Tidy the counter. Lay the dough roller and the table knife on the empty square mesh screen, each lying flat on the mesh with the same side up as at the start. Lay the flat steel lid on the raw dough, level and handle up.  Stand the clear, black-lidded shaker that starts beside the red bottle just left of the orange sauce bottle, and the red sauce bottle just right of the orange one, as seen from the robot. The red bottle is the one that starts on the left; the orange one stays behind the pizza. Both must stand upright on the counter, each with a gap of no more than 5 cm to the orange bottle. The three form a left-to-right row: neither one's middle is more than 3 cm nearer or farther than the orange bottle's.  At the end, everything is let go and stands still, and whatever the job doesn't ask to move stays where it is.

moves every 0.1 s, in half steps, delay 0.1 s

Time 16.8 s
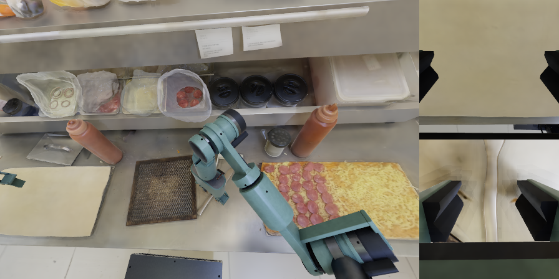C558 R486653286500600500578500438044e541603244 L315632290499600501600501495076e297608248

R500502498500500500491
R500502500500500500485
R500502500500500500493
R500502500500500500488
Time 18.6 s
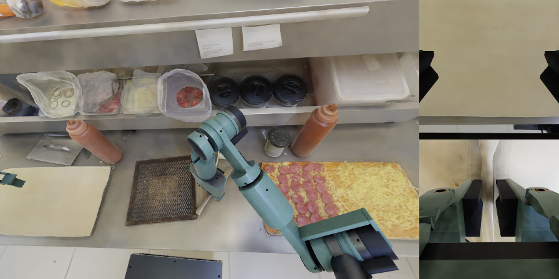C558 R486649285500600500579500439011e541602246 L315632290499600501600501495076e297608248

R500488502
Re490504499
Re492504497
hold
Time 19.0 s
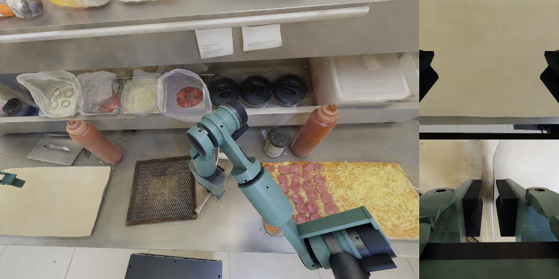C558 R486647286500600500579501438011e540601247 L315632290499600501600501495076e297608248

hold
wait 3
R497498492500506500490e494504496
R490492475500522502490e487514487
R488490463500534504490e483522479
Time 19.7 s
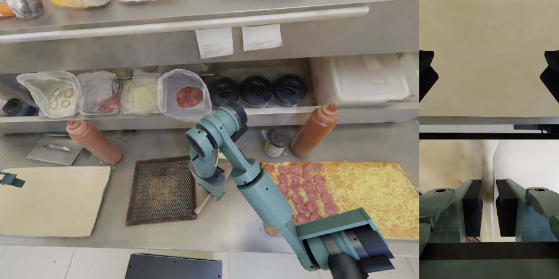C558 R486646284500600501576501435011e539602246 L315632290499600501600501495076e297608248

R492492468498526504490e485518481
R497498486498508502490e491508493
hold
hold
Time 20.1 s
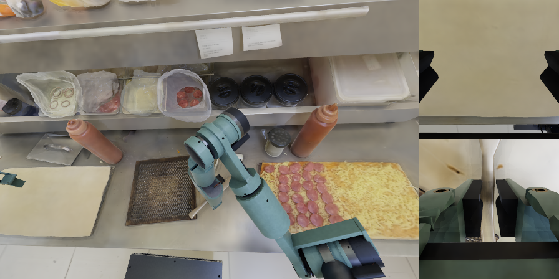C558 R484645280498600500565502424011e536605243 L315632290499600501600501495076e297608248

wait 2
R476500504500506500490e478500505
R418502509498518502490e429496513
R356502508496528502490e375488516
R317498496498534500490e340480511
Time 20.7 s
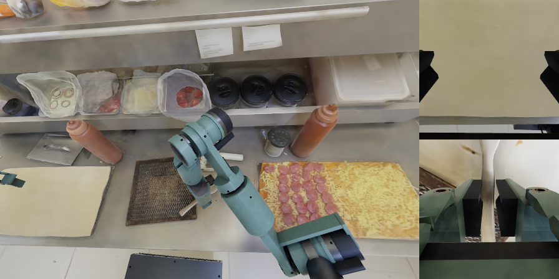C558 R473646281497600499557501418011e526604244 L315632290499600501600501495076e297608248

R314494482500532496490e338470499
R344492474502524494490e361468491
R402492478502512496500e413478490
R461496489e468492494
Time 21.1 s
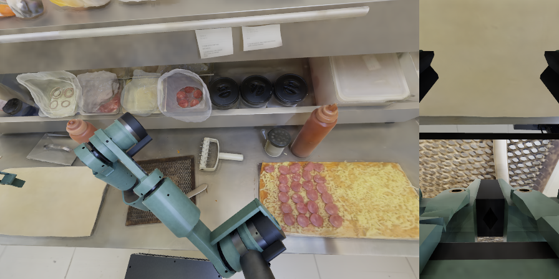C558 R439645277500600499537499407000e497599244 L315632290499600501600501495076e297608248

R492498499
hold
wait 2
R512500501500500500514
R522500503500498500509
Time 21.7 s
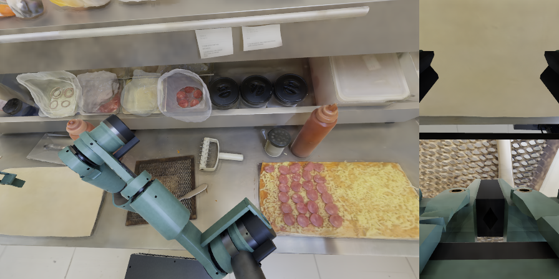C558 R437644277500600500537500407000e494598244 L315632290499600501600501495076e297608248

R524498504500496500516
R524498504500496500508
R524500504500498500514
R524500504500498500510
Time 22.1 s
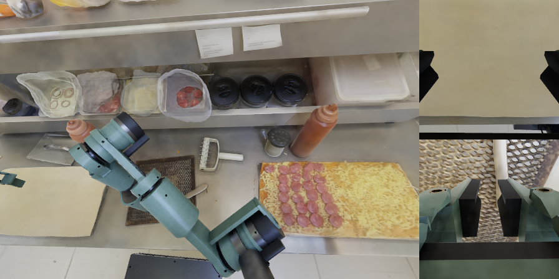C558 R442644278500600500539500408016e498599245 L315632290499600501600501495076e297608248

R514500503500498500507
R514500501500498500511
R516498501500498500510
R516500503500498500507
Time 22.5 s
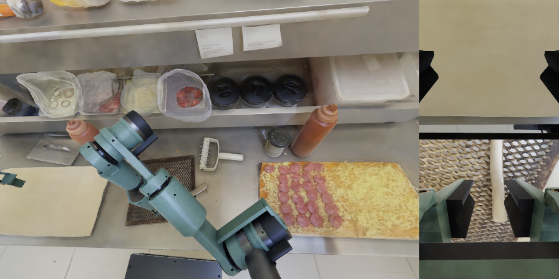C558 R445644278500600500540500408028e501600245 L315632290499600501600501495076e297608248

R514500503500498500510
R514498503500498500509
R514500503500498500507
R512500501
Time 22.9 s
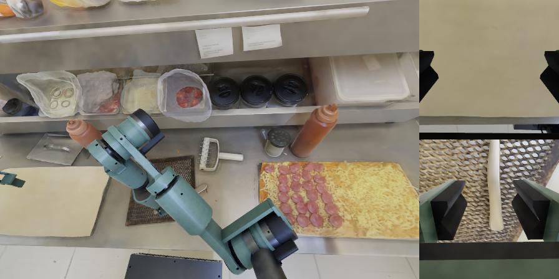C558 R448644279500600500542500409039e503600245 L315632290499600501600501495076e297608248

R510498501500498500511
R510498501500498500511
R510498501500500500508
R508498501
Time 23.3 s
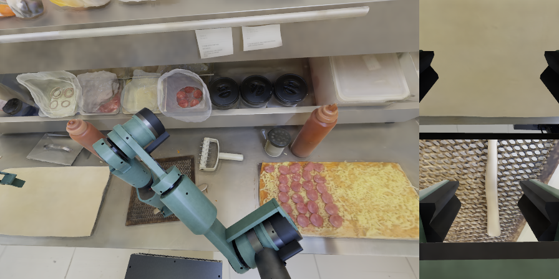C558 R451643279500600500542500409048e505601246 L315632290499600501600501495076e297608248

R506500502
R506500500
R504498500
R506490502500498500509
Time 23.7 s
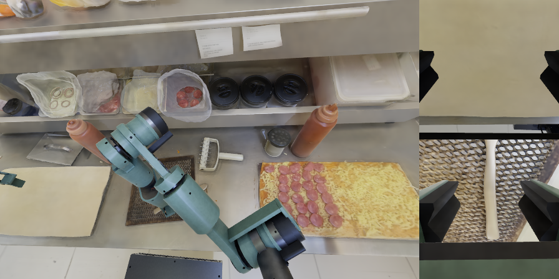C558 R452643279500600500542500409049e506601246 L315632290499600501600501495076e297608248

R508482501500498500509
R506488502500498500507
R502496500
hold
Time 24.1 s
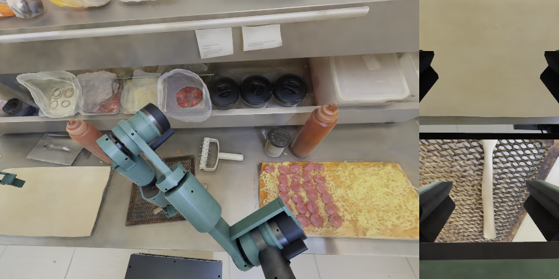C558 R453641279500600500544500410056e507600247 L315632290499600501600501495076e297608248

hold
hold
R500512502500500500490
R500524502500500500490
R502526502500498500482
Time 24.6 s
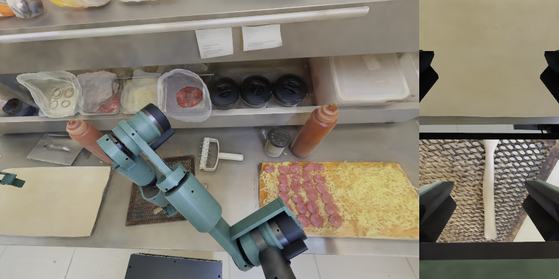C558 R453642280500600500544500410050e507600246 L315632290499600501600501495076e297608248

R502526502500498500490
R500526500500500500489
R500526500500500500495
R500516500
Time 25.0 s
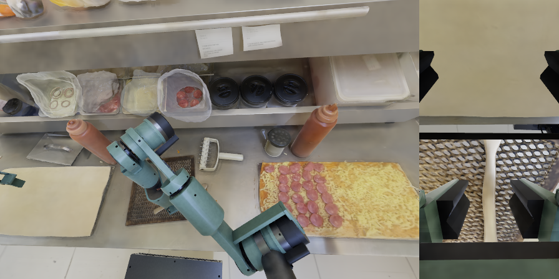C558 R453648280500600500545500410032e509603244 L315632290499600501600501495076e297608248

R502514500
R500518500
R500518500
R500510500500500500493
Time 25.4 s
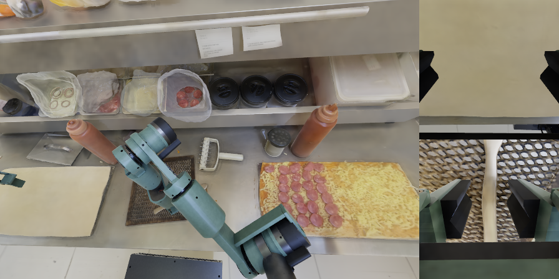C558 R453651280500600500545500410030e509604243 L315632290499600501600501495076e297608248

R502504500500500500493
R500502500500500500489
R500502500500500500495
R500502500500500500490
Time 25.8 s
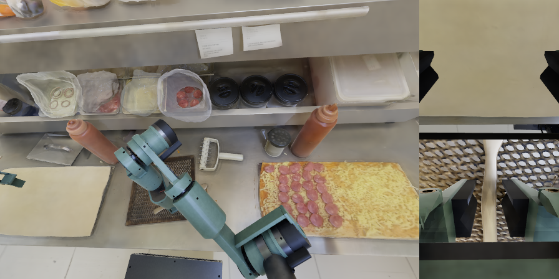C558 R453652280500600500545500410019e510604243 L315632290499600501600501495076e297608248

R500502500500500500494
R500500500500500500485
R500500500500500500489
R500502500500500500490
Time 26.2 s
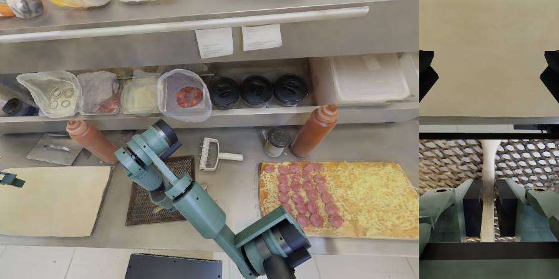C558 R453652280500600500545500410010e510604243 L315632290499600501600501495076e297608248

R500500500500500500490
R500500500500500500490
R500490500
R500480500
R500478500
R500476500
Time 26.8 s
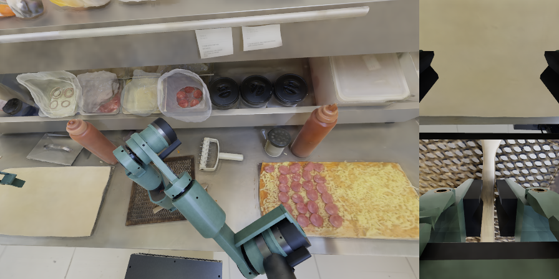C558 R454650280500600500545500411010e509604243 L315632290499600501600501495076e297608248

R500476500
R498478500e486494501
R498486500e488498499
R500496500
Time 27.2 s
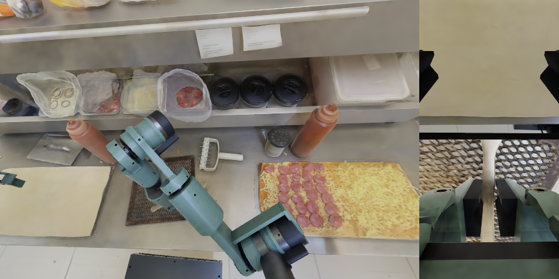C558 R454646280500600500545500410010e507602244 L315632290499600501600501495076e297608248

hold
hold
R464498494500506500490e468492498
R397494481500516500490e413480490
R384492474500516500490e405476486
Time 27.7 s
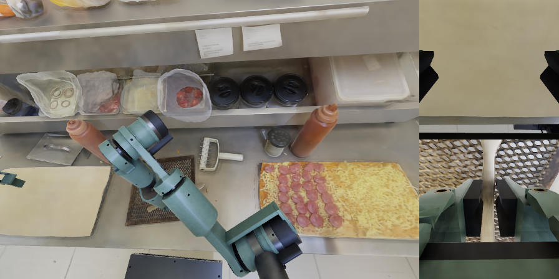C558 R448645279500600500541500409010e503601244 L315632290499600501600501495076e297608248

R443496484e453488491
R488498497
hold
hold
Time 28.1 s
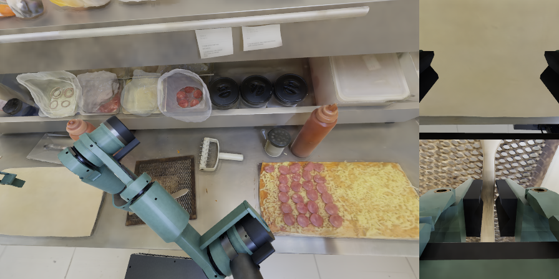C558 R436645276500600500536500407010e493599242 L315632290499600501600501495076e297608248

hold
R500510500
R500518500
R500520500
R500522500
R500520500
